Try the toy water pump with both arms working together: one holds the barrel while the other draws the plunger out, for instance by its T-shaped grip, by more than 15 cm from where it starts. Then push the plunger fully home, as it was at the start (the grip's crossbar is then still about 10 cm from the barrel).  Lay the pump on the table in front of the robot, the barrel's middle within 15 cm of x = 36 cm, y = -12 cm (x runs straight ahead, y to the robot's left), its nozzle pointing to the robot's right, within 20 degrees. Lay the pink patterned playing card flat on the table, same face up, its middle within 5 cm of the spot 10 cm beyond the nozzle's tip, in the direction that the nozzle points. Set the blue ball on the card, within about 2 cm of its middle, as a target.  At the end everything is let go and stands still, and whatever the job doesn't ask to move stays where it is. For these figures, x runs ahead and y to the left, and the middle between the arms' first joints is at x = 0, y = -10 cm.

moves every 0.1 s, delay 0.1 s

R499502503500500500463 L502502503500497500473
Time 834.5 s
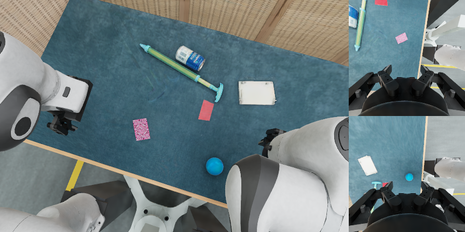C577 R553654255498600499469498405085e520569142 L430656288501600496478496402085e400569175

R499504507500501500463 L504503506500494500473
R498506510500501500463 L509507513500487500475
R497508512500501500478 L513512519499481501491
R494513520499502500493 L518517525498476501500
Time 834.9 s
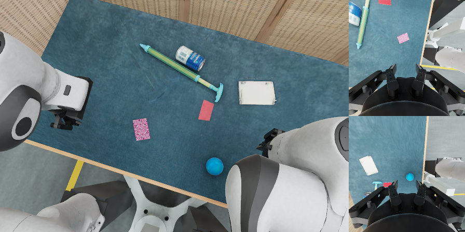C577 R553654256498600500469499405051e520569143 L431656289501600498485498401058e401569176

R492518527498503500500 L520520529497474500500
R490522532498504501500 L521521533497473500500
R489523536498504501500 L521521534496472500500
R488523538498504502500 L522521534496471500500
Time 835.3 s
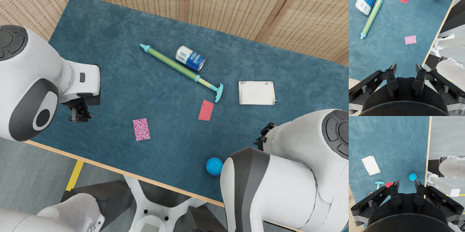C577 R552657261500600501468501405048e521567147 L435660296500600499510499400058e405565183

R488523539498505502500 L522521534496471499500
R488523540498505502500 L522521534497471499500
R488523540498505502500 L522521534497472499500
R487523540498505502500 L522520533497472499500
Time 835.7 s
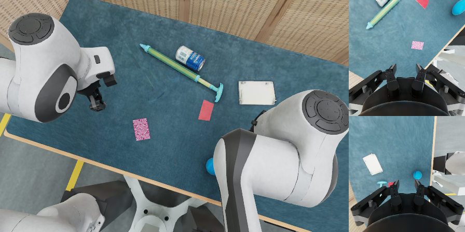C577 R550663271500600501465501406048e524563158 L440665305500600499537499407058e410562195

R487524540498505502500 L523520533497472499500
R487524540498505502500 L523520533498471498500
R487524540498505502500 L523521533498471498500
R487524540498505502500 L522521533498471499500
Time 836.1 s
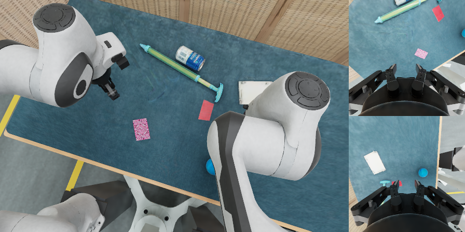C577 R548667279500600501462501407048e526561169 L445668312500600499559499419058e413561205

R488524540499505501500 L521521533497472499500
R488524540499505501500 L521521534497472499500
R488525540499505501500 L520522535498472500500
R489525540498504501500 L519522535498472501500
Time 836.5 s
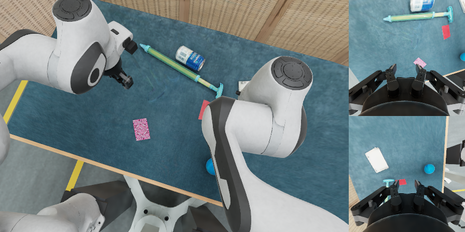C577 R546673290500600501458501409048e529561182 L452673321502600498582497442058e415562217

R490525540498504500500 L519523535499473501500
R491525540498504500500 L519522535499473501500
R491525540499504499500 L519522535499473501500
R492526540499504499500 L519522535499473502500
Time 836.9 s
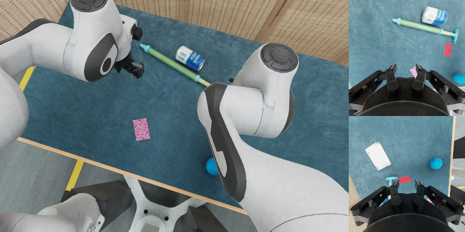C577 R543678299498600501456500410048e531563192 L457677328503600499593497464058e416563227

R493526539499504498500 L520522535499473502500
R493526539499504498500 L521523535499473501500
R493526540499504498500 L522523534499473501500
R493526540499504498500 L522523535499473501500
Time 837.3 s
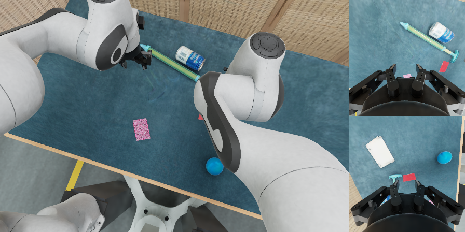C577 R541684310498600501452500412048e533566204 L462682337503600499600497495058e418567238

R493526540499504499500 L521523535499473501500
R493526540499504499500 L520523535499473502500
R494526540499503498500 L519523535499473502500
R494526538499503498500 L519524535499473502500
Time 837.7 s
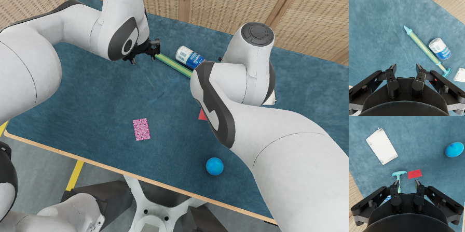C577 R539689318498600501449500414048e534570213 L467686344504600499598497520058e420571247

R494527536499503498500 L519523534499473502500
R495527534499503498500 L518523534499473503500
R496527533500503498500 L518523534499473503500
R497526527500503498500 L518523533499473503500
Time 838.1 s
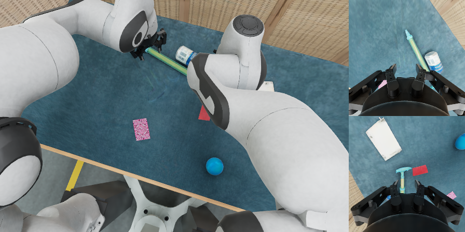C577 R536695328498600501447500415048e535576223 L473691354504600500587496550058e424578256

R499525522500503498500 L518522533499473503500
R500523517500502497500 L517524532499475503500
R501521514500502497500 L515524529498477503500
R502518512500501497500 L512523524498481503500
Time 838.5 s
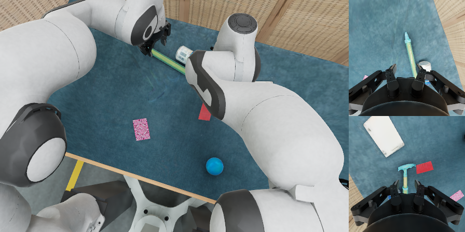C577 R535701333498600501445500416048e535581228 L479696362504600501571496571058e429585263

R502514510 L509522519498486502500
R502512508 L507521514499490502500
R502510507 L505518510499492502500
R502509506 L504516508499493502500
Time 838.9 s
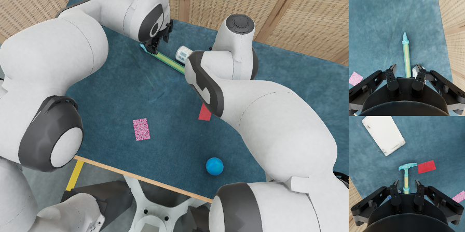C577 R535703334498600501445500416048e535582230 L481701367503600501561497580058e432591267

R503509505 L504515507499494501500
R503508505 L504513507499495501500
R503510505 L503513506499496501500
R501510505 L503514505499496501500
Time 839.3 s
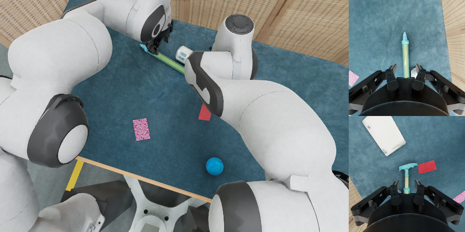C577 R535704335499600501445500416048e535583231 L482703368502600501557498582058e433593269

R500509504 L503513504499497501500
R501506503 L503511503
R501503502 L503509503
R502501502 L503508503
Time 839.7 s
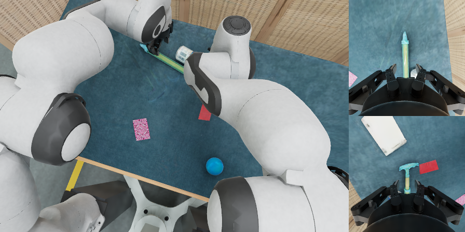C577 R535706335500600501445501417048e535584232 L482705368502600501556498583058e434594270

R501501502 L503507503
R501501501 L502507503
L502506503
L502505502
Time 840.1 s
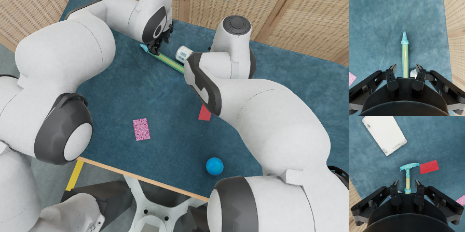C577 R535706336500600501445501417048e535584232 L482706368501600501556498583058e434595270

L502503501
hold
L500498499
L499497498
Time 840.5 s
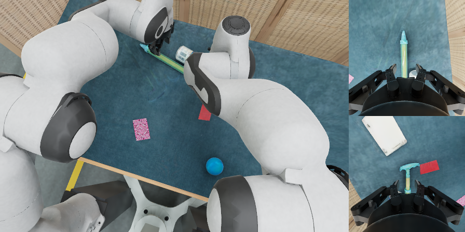C577 R535707336501600501445501417048e535584233 L483708369501600501555499584058e435596271

L499498498
L499498498
L499499498
L499499498
L499499498
L499499498
L499499498
L499499498
L499499498
L499499498
L499499498
L499499498
L499499498
L499499498
R500505500 L499504498
R500510500 L499509497
R501523500 L499521496500499500500
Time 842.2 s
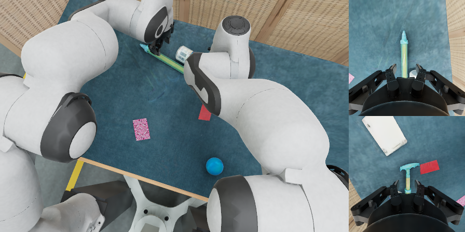C577 R535707336501600501445501417048e535584233 L483707369501600500555499584058e435596271

R501531499499499500500 L500529497
R501530499 L501530500
R500528499 L502531503
R500522501 L504530505
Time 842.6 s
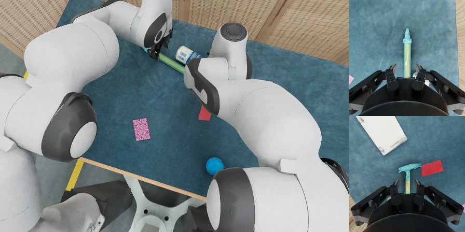C577 R535715335501600500445500416048e536588236 L481713366501600499554501584058e435597271

R500517502 L505528507
R501514503 L505525507
R501509503 L505520508
R501508502 L505517508
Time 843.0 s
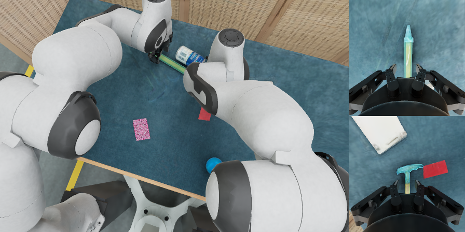C577 R535720335500600500445500416048e536590238 L481719365500600498554501584058e436599273

R501508501 L505516507
R501509500 L505517507
R501509500 L505517507
R500508500 L504517506
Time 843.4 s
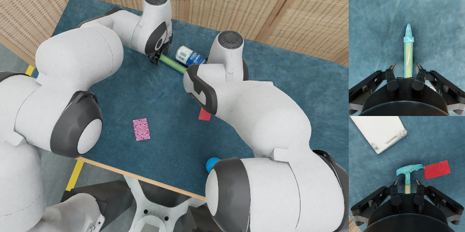C577 R535722335500600500445500416048e536591239 L481721365500600498554501584058e436600273

R500507500 L504516506
R500505500 L504514506
R501503500 L504511507
L505510507
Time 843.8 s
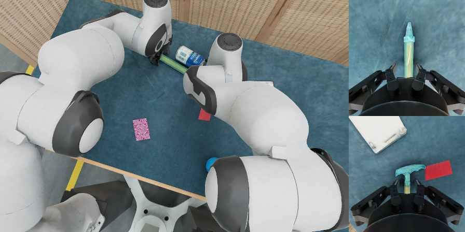C577 R535724335500600500446500416048e536592240 L481723365500600498554501584058e437601274

L505509507
L505509507
L504509506
L503507505
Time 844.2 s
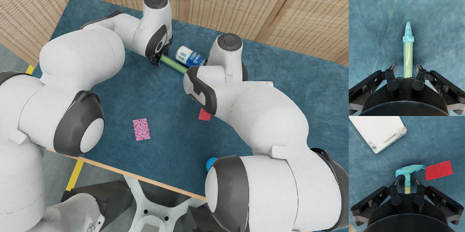C577 R535725335500600500446500416048e536593240 L481724366501600500554500584058e437602274

L503504504
L502500504
L502498504
L501497503
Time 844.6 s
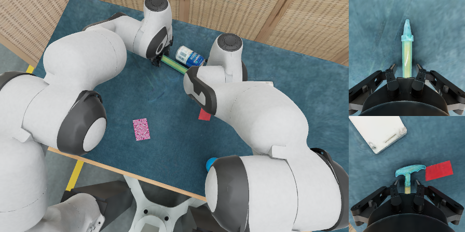C577 R536725335501600500446500416048e536593240 L482726366501600500554499584058e437603274

hold
hold
L499501498
L499501498
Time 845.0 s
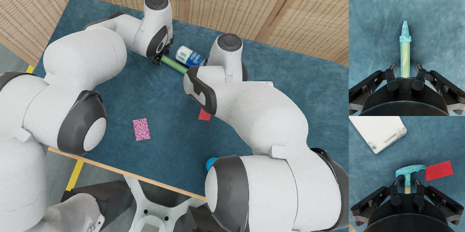C577 R536725335501600500446500416048e536593240 L482725367502600501554498584058e437603274

L499501498
hold
hold
hold
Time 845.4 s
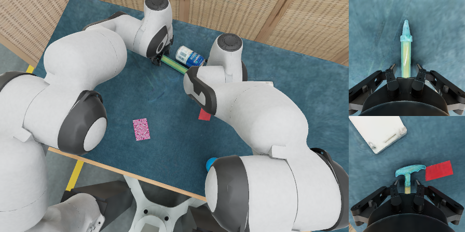C577 R536725335501600500446500416048e536593240 L482725367501600500554499584058e438603275

hold
R500499500500499500460 L500499500500499500460
R500499500500499500460 L500499500500499500460
R500499500500499500460 L500500500500500500460
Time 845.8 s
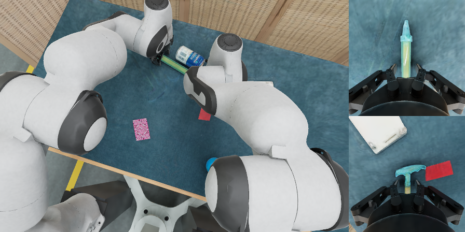C577 R536725335501600500446500416048e536593240 L482725367501600500554499584056e438603275

R499499500500500500467 L500500500500500500460
R499500499500500501482 L500500499500500500476
R499500499500500501484 L500500499500500500477
R499500499500500501484 L500500499500500500477
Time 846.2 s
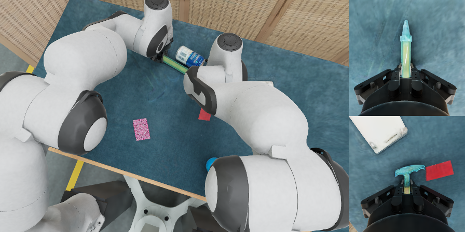C577 R536725335501600501446501416016e536592240 L482725367501600500553499585023e437603274

R499500499500500501484 L500500499500500500477
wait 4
R498496498 L499496498
R498492497 L498492497
R496481494 L496481494
R494470491 L495470491
R492456488 L493456488
R491445483 L491445484
R490442481 L491443482
R490444481 L491445482
